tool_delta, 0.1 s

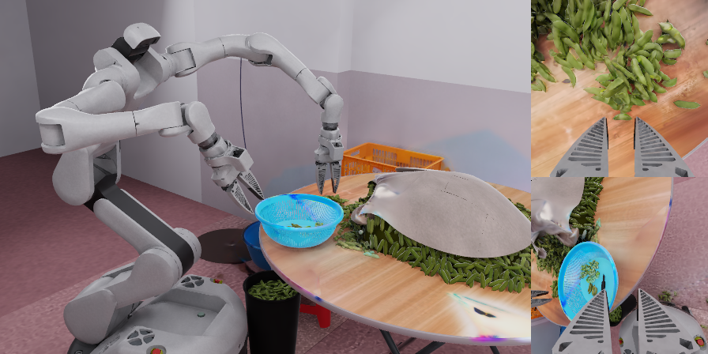R -33 642 1538, 49 84 25, -49 50 -72, 50. L 235 791 2027, 0 100 1, -97 0 -26, 45. Camera 825, 0 34 94, 100 0 0

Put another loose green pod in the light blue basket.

R500500500500500500501 L502500509500500501502
